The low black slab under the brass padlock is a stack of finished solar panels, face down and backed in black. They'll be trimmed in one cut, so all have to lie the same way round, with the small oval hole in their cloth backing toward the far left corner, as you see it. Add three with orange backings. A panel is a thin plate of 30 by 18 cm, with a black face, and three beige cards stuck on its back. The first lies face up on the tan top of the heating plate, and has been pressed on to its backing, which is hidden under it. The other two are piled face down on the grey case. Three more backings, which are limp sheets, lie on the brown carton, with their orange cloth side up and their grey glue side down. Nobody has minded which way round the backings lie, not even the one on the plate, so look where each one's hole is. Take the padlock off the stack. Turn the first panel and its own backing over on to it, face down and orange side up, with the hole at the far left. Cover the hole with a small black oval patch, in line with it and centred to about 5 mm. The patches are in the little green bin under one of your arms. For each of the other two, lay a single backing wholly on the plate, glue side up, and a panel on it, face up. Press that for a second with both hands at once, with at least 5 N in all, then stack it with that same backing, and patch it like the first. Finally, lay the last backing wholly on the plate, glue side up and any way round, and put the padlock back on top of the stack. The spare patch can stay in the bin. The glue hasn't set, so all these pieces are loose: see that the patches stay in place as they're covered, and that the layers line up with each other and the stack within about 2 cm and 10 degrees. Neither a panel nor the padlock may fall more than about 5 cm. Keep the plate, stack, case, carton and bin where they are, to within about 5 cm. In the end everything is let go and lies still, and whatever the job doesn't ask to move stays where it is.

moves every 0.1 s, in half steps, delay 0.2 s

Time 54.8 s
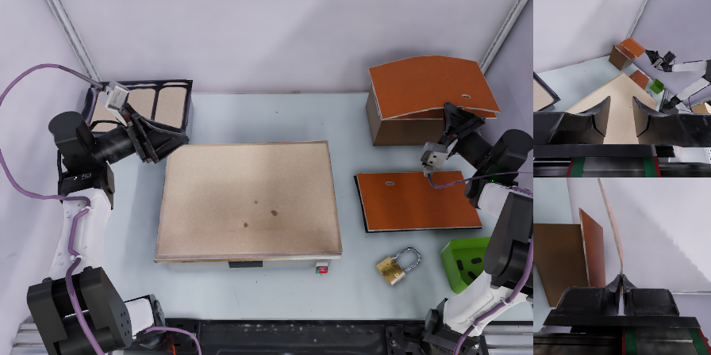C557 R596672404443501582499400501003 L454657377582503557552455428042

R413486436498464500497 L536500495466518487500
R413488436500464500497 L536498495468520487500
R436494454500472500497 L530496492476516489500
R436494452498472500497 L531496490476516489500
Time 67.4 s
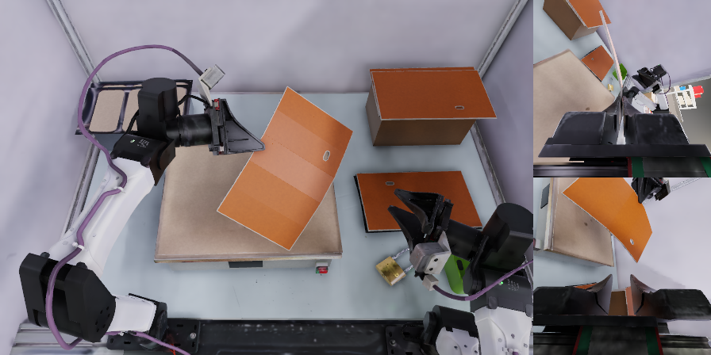C557 R556666339414510550513409540035 L494650363595519526531424442003

R552526486453538509500 L492458478559486522498
R550528486453536509500 L492460480559486522498
R550532486453536509500 L491460482559486522498
R550530486453536509495 L491462484558486524498
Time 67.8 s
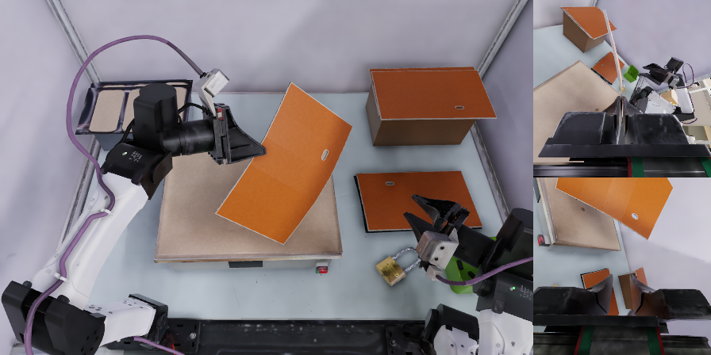C557 R565670338427520565527420554034 L495646358591522536542448426003

R550530486453536509495 L491464486558488526498
R550526484455536509500 L489468485555490530498
R550524484455536511500 L488472487553492531498
R552522484457536512500 L486478489553492533498
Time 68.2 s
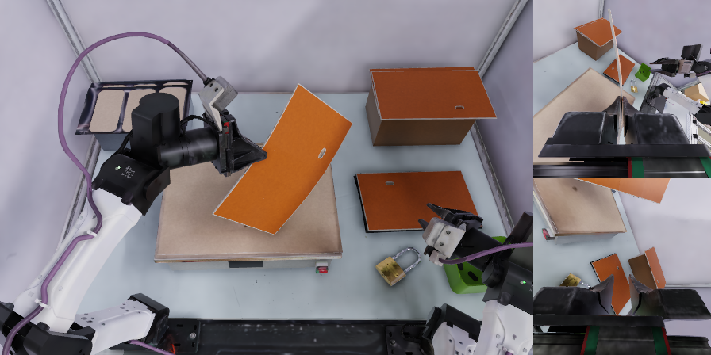C557 R574674336440533573540433563030 L495643354587524543548472417003

R550522484459536512500 L486482489552494535498
R552522484461538512500 L484484489552494535498
R552520484461538512500 L484482489552494535498
R554518484460540514495 L484484491553494533498
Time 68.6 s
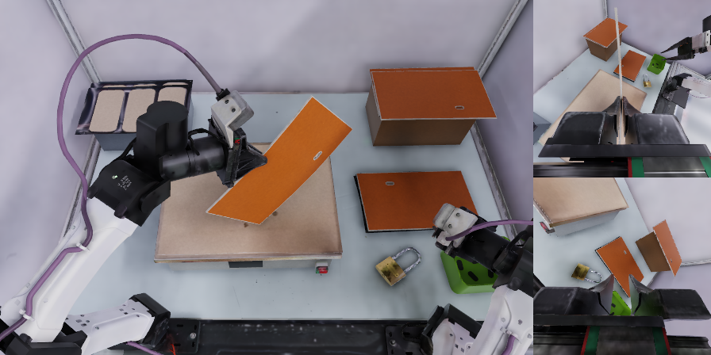C557 R582678334453546575554447566030 L495644350583530547549499413003

R556516487460542516495 L483486493553492533498
R556516487462544517495 L481492494553492533498
R556516487462544517500 L481500494553492533498
R558514485462546515500 L480516496550492535498
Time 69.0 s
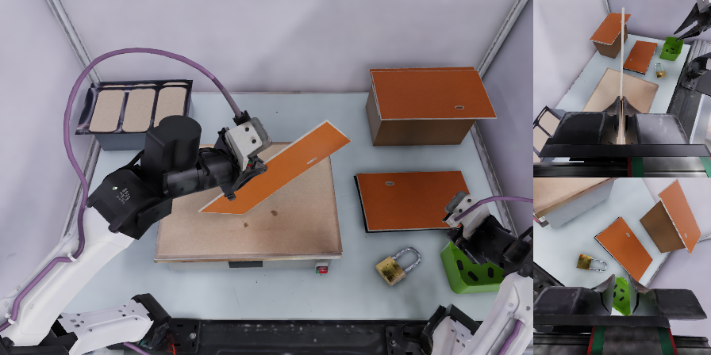C557 R590682333465558573568462563025 L496644347579533552545526415003

R560512486462546515500 L482530498550490535498
R560514486465546513500 L484536501550490535498
R560514486465548513500 L485536501551490531498
R560514486465548513500 L487528504554490527498
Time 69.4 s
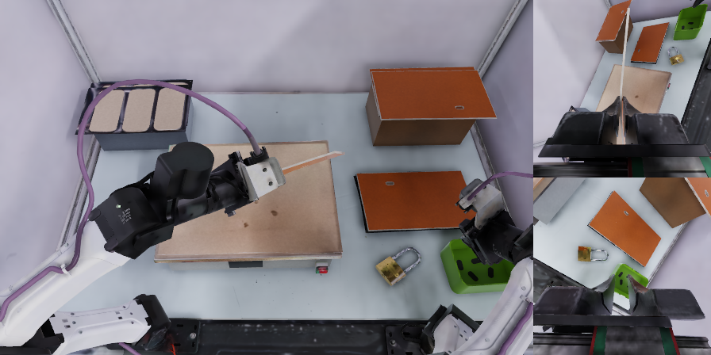C557 R598686331476570567581476553024 L495652342573538556534551421003

R562510488465548511500 L489524506554490523498
R564510488465548511500 L491528506555490521498
R564510486465548509500 L493532507555490519498
R562510488467546510500 L493532505552490517498
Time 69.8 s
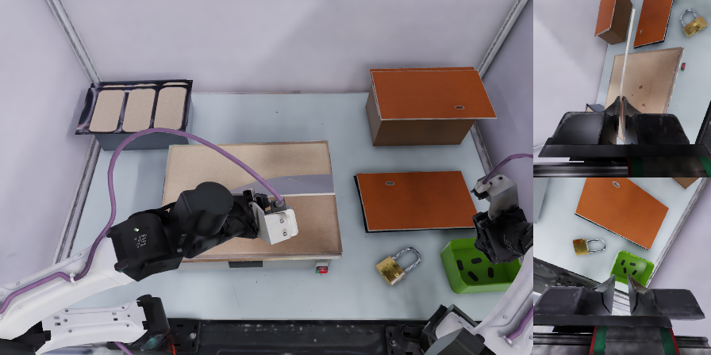C557 R606689328485581556591490539024 L494663339567541562519572433003

R555508489472542507500 L494524507548490514498
R547502491478538506500 L490516510541486510498
R540500492483532505500 L492508511536486503498
R536496495487528504500 L494498509529488498498
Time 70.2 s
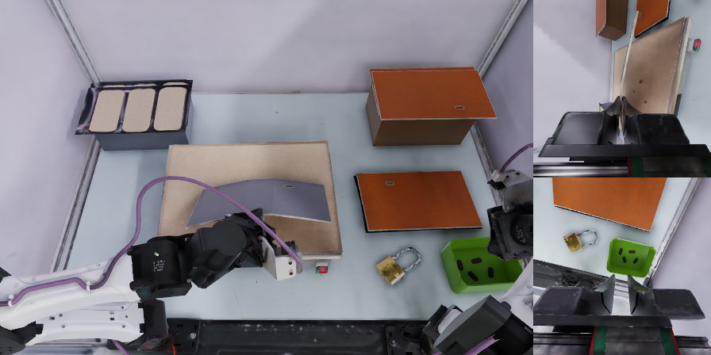C557 R614693327490590543597499523024 L494674337562538568504586449004

R529494498489522504500 L494496509526490495498
R523494498491520502500 L494490507520492494498
R520494500493516503500 L497490505518492493498
R518494500495516505500 L497492504516492493498
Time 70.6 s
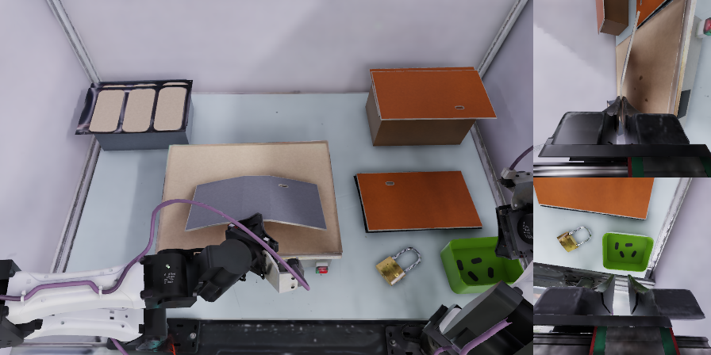C557 R618694326494593537599501514024 L493678337559534573499591458004

R518494502495514505500 L497494504514492493498
R518494502495514505500 L497500504513494495498
R514492501497512504500 L497496504512494492498
R510490502499510504500 L497492504510494492498
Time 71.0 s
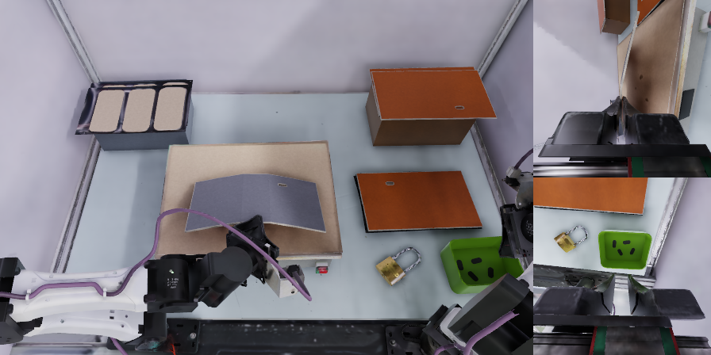C557 R619695325495594534600502509024 L493679337559532574496593463004

R508490502500508502500 L497486504506494489498
R505490503502508502500 L499484504504492489498
R505490503502506502500 L497486504504492489498
R504490503502506502500 L497486504504494489498
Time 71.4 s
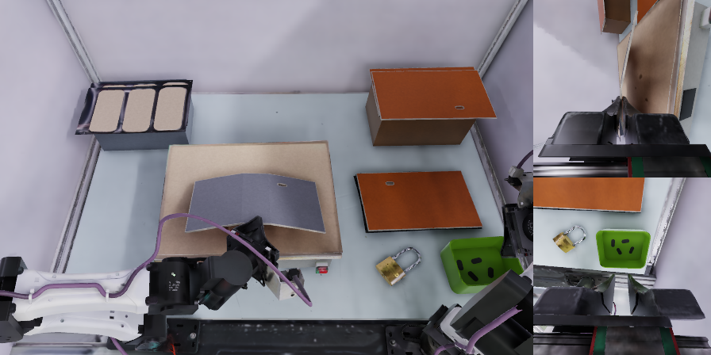C557 R620695325495594533600502507024 L493680337558531575495594465004

R504492503 L499488504504494489498
R502496502 L499494504502496492498
L500494502
hold
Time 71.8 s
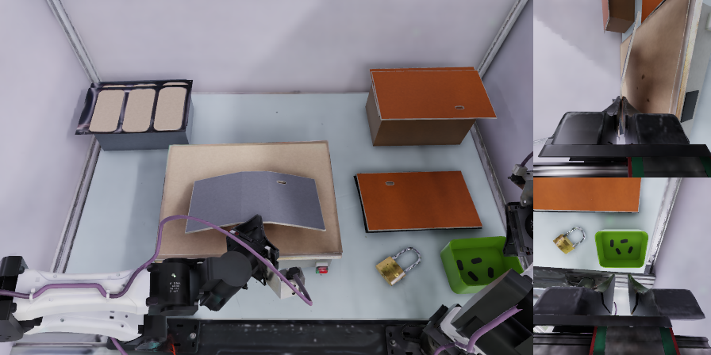C557 R621694325496594534600502505024 L493678337558528577499594467003

hold
hold
hold
hold
